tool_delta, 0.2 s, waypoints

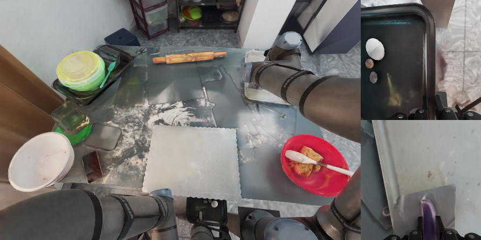R 403 700 594, 5 98 19, 92 3 -38, 19. L 42 818 -74, 2 98 17, -9 17 -98, 12. Camera 773, -4 88 47, 100 5 0

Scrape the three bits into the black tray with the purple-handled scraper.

R544551509494508502481 L500499500500500500488
